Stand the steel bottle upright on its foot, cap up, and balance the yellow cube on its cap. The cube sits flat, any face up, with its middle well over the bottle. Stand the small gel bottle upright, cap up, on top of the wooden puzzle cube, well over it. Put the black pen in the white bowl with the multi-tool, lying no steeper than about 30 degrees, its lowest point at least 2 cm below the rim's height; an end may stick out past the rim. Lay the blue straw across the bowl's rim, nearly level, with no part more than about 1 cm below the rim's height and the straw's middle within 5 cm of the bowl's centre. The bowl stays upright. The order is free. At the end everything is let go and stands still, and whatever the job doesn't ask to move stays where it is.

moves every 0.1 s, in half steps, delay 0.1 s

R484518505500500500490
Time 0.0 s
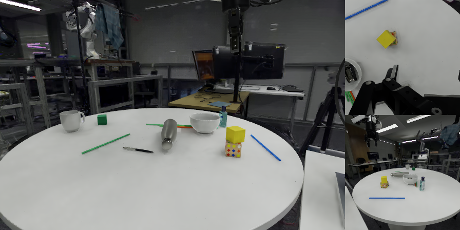C515 R550491393509600496462500407087e645412332

R468534511500500502490
R447554518500498502492
R433570521
R425576523
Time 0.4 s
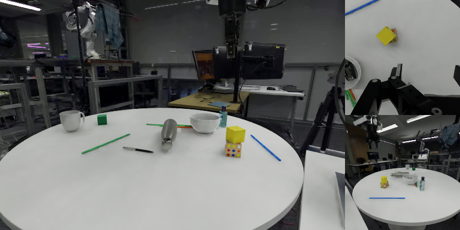C515 R546496395508600497463500407077e641411334

R419578523500498502500
R417576522
R415572522
R433550517
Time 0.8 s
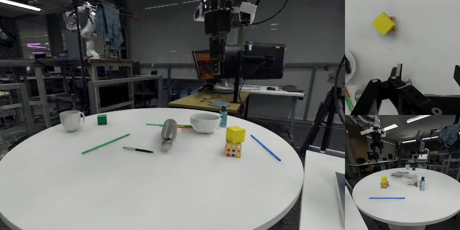C515 R538507398507600498464501407077e633410339

R431548517498500502500
R427552519
R419558521
R433548517
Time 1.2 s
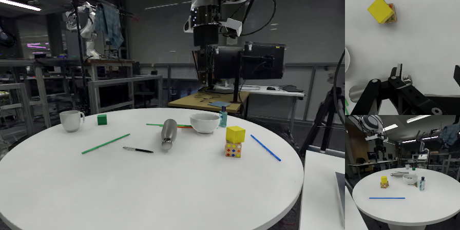C515 R530515401507600499466501406077e624410345

R429552517498502502500
R425556521
R419562523500502504500
R433550517
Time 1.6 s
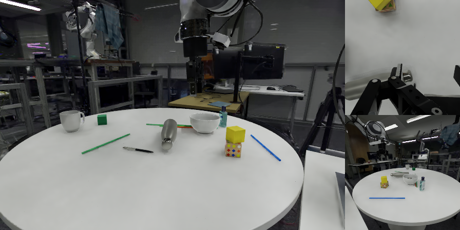C515 R522523403506600499466501406077e616411350

R431554517
R427558519500502502500
R419564523
R431552519
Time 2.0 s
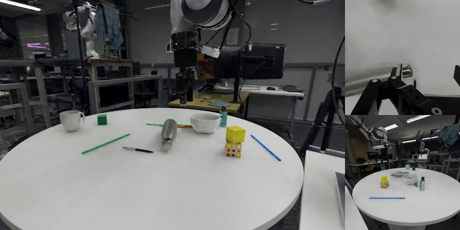C515 R514532406505600499467500406077e606414355

R429556521500502502500
R425558525
R419564527500500504500
R433552521
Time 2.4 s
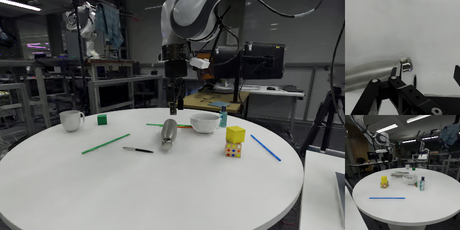C515 R506540408504600499467500405077e597418360

R431558523
R427560523502500502500
R419566527
R433554521
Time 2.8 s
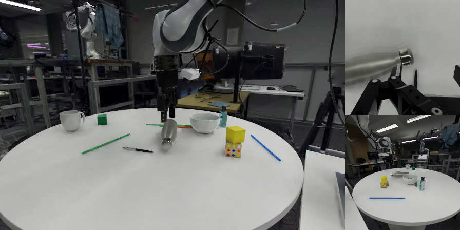C515 R498548411503600499468499405077e589424365

R431560525
R429562527502500502500
R421570531
R435556527
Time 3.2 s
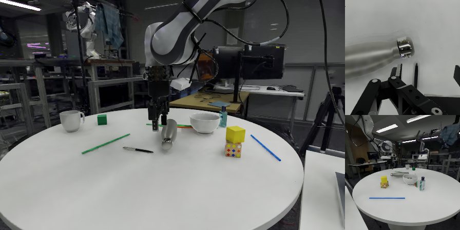C515 R492555412502600498469499405077e583429368

R433562527504500502500
R429566527
R425570529
R437558525
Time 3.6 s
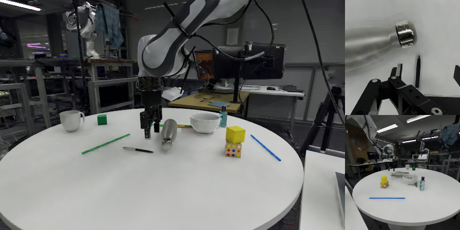C515 R483564415501600498469498405077e575438372

R441558525
R447552526504500502500
R449546524
R455540522
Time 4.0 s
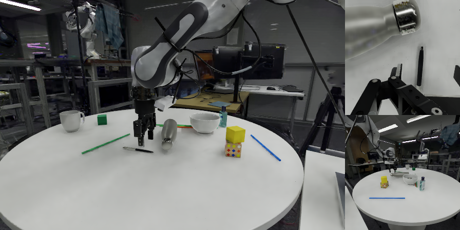C515 R478571417501600498469498405077e570445374

R463530518
R465524517
R469522515
R471520515
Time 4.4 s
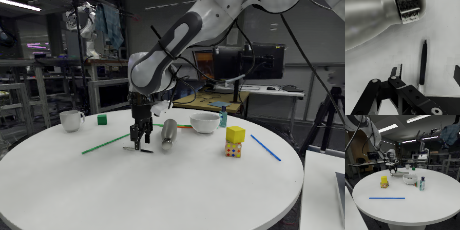C515 R475575418500600498469498405077e567449376

R475520513
R475518513
R477518513
R478516511
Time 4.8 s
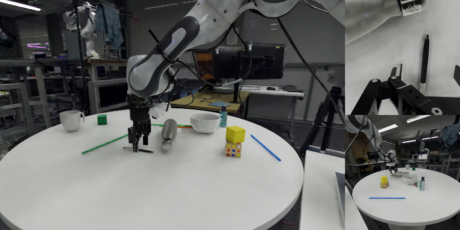C515 R473578419500600498469498405077e566452376

R481516511
R484512509
R486508509
R488504509
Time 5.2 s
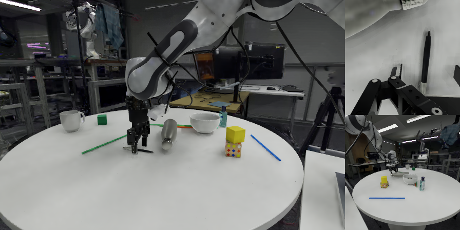C515 R472579419500600498469498405077e565454377

R490504508
R490502508
R492504506
R496504504
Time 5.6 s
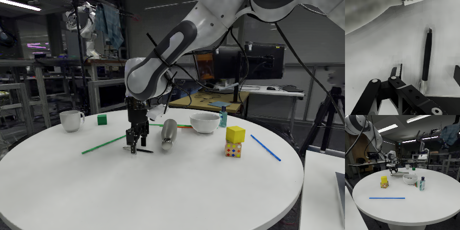C515 R470579420499600499470499405077e564455377

R500502504
hold
R502498502
hold
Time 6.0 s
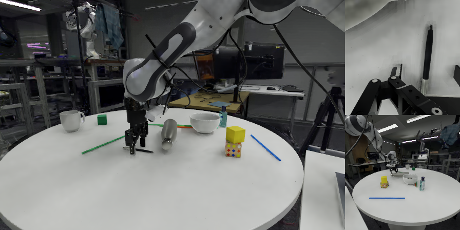C515 R470580420500600500469500405077e564456377

hold
hold
hold
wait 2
R502500500500500500460
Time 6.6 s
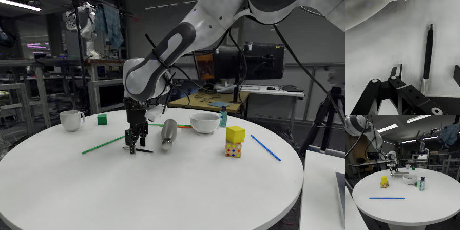C515 R470580420500600500469500405077e564456377

R502500500500500500460
R502500500500500500460
R502500498500500500460
R502500496500500500460
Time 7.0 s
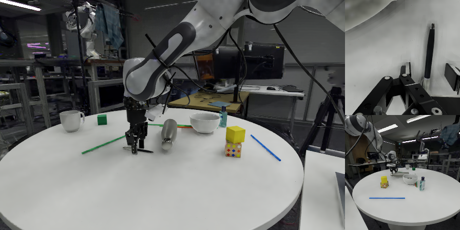C515 R470579421500600500469500405044e564456376

R504502494500500500460
R506504496500500500466
R510506500500500500476
R510506500500500500486
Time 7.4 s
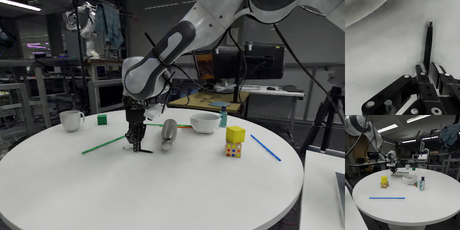C515 R469579420500600500469500405008e564456376

R510506500500500500492
R510506500500500500492
R510506500500500500492
R510506500
R510506500
R510506500
R510506500
R510480500498504500492
R510452500498510498492
R526412511496522498492
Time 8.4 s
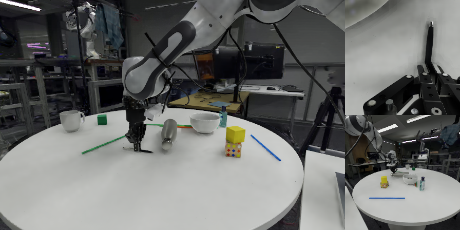C515 R469579420500600500469500405008e564455376

R537374520494532496492
R555378530490538498492
R571396535488540497492
R580426537488540499492
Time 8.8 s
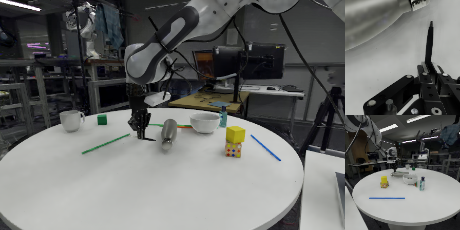C515 R475564427503600500453501412008e568448376

R561456521490528500492
R559466517490528500492
R559466517490530500492
R567460525488534499492
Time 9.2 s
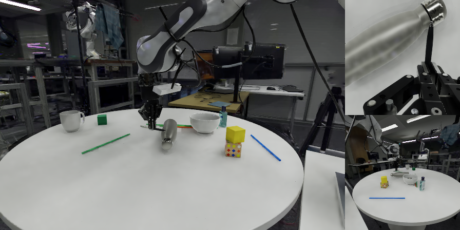C515 R485560434505600497440500420008e573443377

R551462518490526502492
R555458522490528502492
R557458522490530502492
R565456529488534501492
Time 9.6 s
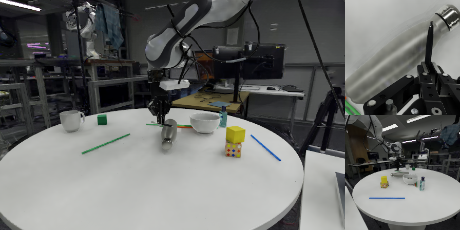C515 R494557440505600494429500429008e577440378

R549462518490526502492
R551460520490528502492
R553460522490530502492
R561458529490534502492
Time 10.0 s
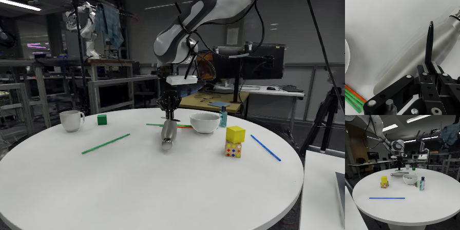C515 R503553447506599491420499440008e581437380

R547464518490526504492
R549462520490528504492
R551460522490530502492
R559456529490534502492
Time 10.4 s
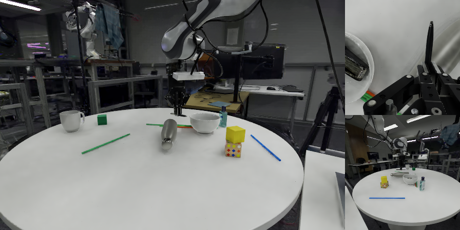C515 R511550452506599488413499451008e584435381

R543462520490526504492
R545462522490528504492
R549464524490530504492
R557462532490534502492
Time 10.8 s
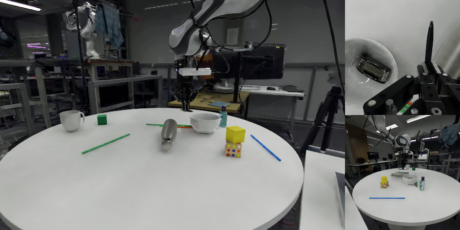C515 R520547458505599485407500464008e587434383

R541466522492526504492
R543472526492526504492
R545478530492530504492
R552484538490534504492
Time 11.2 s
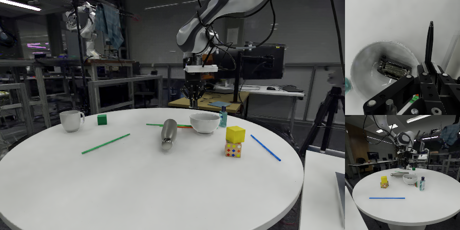C515 R531544465505598483402501479008e590433385

R539486530492526504492
R533498529492524504492
R523508525492520504492
R519516525492518504492
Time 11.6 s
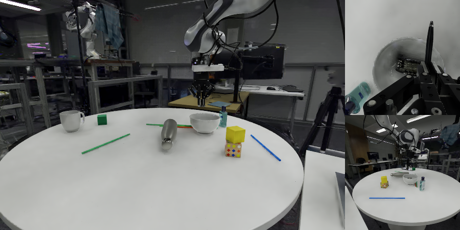C515 R540544470503598480400502492008e592433387

R515520525494516506492
R505514520494512506492
R497512518496510506492
R491510518496508506492
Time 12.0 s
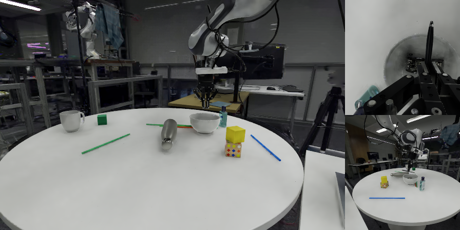C515 R545547473503597478400502498008e593434389

R489510518498508506492
R489512518498506506492
R487508515498506506492
R485508515498506506492
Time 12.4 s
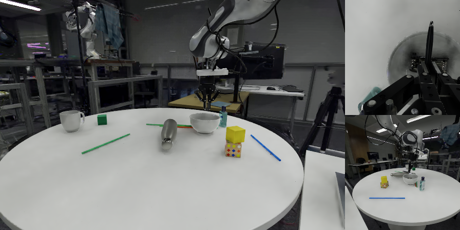C515 R546549474503597477400503501008e593435390

R485508517498506508492
R485508517500504508492
R485508515500504508492
R483504515500502508492
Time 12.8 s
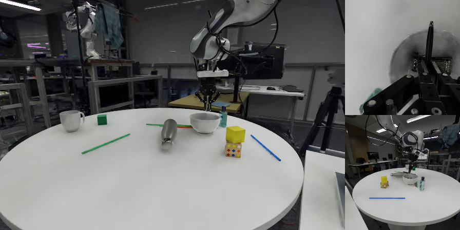C515 R547551474503597477400503502008e593436391

R479502513500502508492
R479500513500502508492
R477498513500502508492
R477498513500502508492
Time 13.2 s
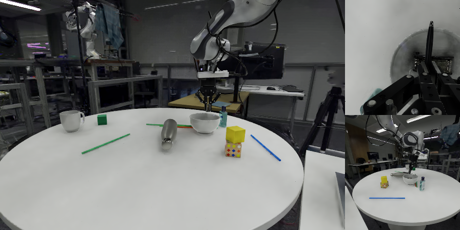C515 R547551475502597476400503503008e593437391

R481500511500500506492
R488500507
R494502504
hold
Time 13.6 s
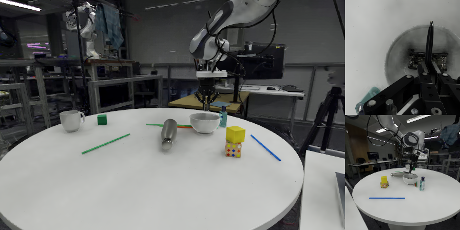C515 R545551476500597477400501504008e592437392

hold
hold
R500498496
R500498496
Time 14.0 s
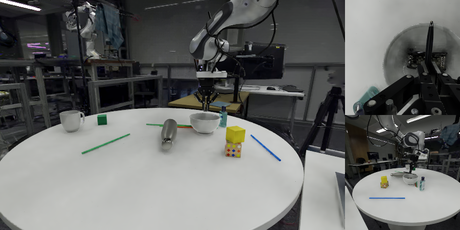C515 R545551476499597476400500503008e592438393

R500498496
R502498496
R502498498
R502498498
R502498498
R502498498
R502498498
R502498498
R502498498
R502498498
R502498498
hold
R496510508
R491524520
R491542520
R491560518
R489562514
R489558516
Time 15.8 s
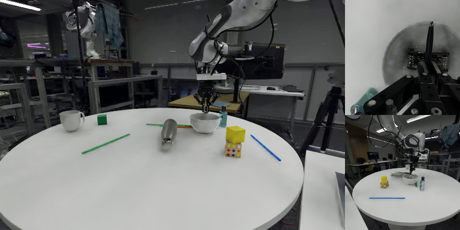C515 R545556477500597475400501503008e591440394

R487544517
R487532517
R487524515
R487520515
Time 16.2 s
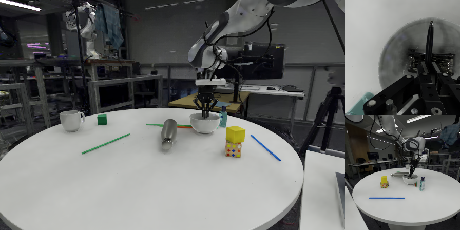C515 R545561477501597474400502503008e590443396

R489516516504500504521
R489516516504500504521
R489514514504502502521
R489514514504502502511
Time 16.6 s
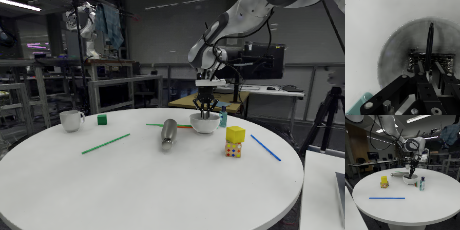C515 R545561477500597474400501503023e590443396

R489514514
R491514512
R494510508
R498506504
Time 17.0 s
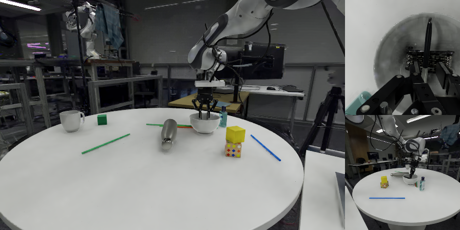C515 R544563478499597476400500503029e590444396

R498500502
hold
R500496500
hold
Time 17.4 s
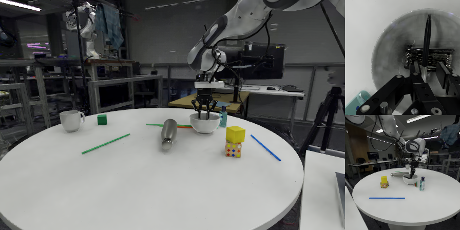C515 R543563479499597476400500503029e590444397

R502474504502500500500
R502448508
R484422493512500499540
R469400473520500497540
R454418444526500495540
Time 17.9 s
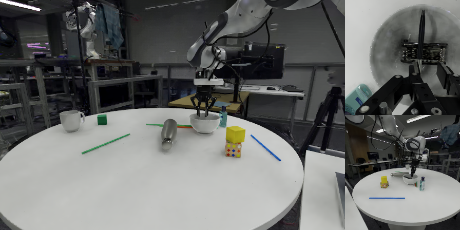C515 R541558481497598479400498504037e590443395

R449444420530500493540
R454474406530500491536
R479490419524500491526
R485496423524500493517
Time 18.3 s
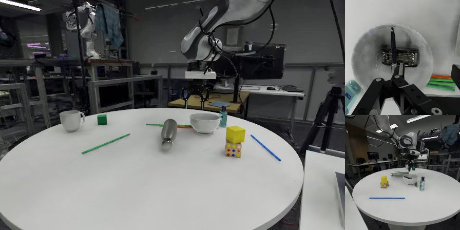C515 R528550472498600494400498503080e589434385

R485494427526502493507
R477492421528502493500
R485490429522500495500
R479488425522500495500
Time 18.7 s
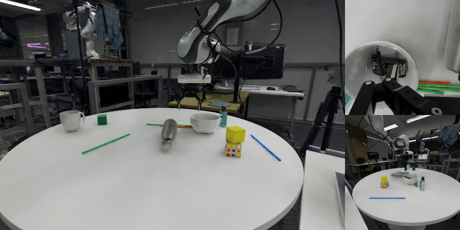C515 R521551464499600506400499504087e587430377

R477488427524500495500
R471488423528500495500
R479490433522500497500
R477490431524500497500
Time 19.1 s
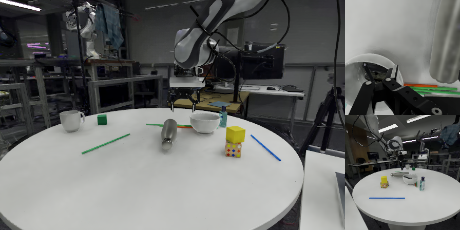C515 R513550455500598518400499505087e585428370

R475490433526500497500
R471490431528500495500
R479490437522500497500
R481492441520498497500
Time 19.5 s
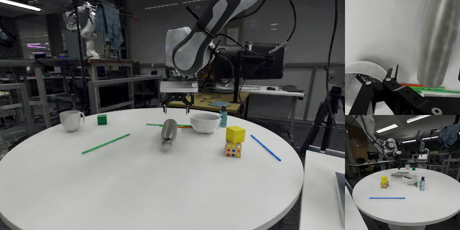C515 R506550446501596529400500505087e583427364

R488490453518498499500
R492492460516498499500
R496494464514500499500
R503494472510500498500
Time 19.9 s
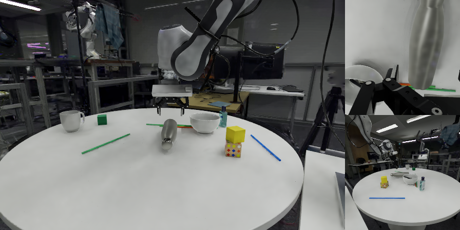C515 R501549440501593536400499505087e582427359

R505496476510498498500
R505496480510498496500
R505498482510498496500
R505500482508498496500
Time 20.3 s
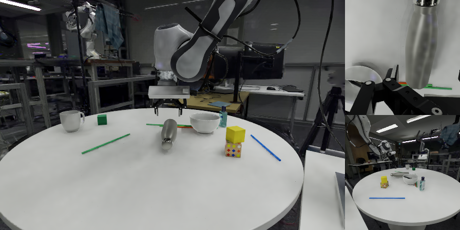C515 R499549438501592540400499506087e581427357

R507502482508498496500
R507502484508498496500
R509502488506498496500
R509502488506498496500
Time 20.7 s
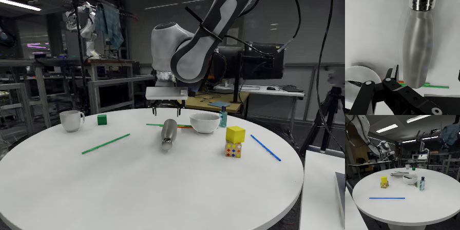C515 R498548436501591542400499505087e581427355

R512502493504498496500
R514502495504498496500
R516504497
R516504497
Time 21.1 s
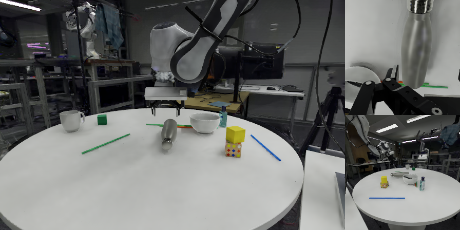C515 R497548435501591542400499505087e580427355

R516504497
R514504497
R512502495
R508500496
R504500496
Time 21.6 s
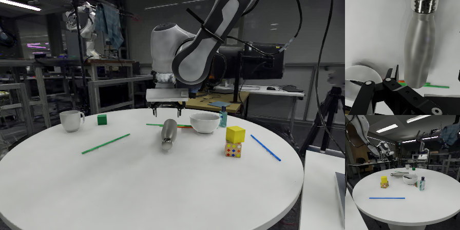C515 R499549435503590543400501505087e580427354

hold
hold
hold
hold
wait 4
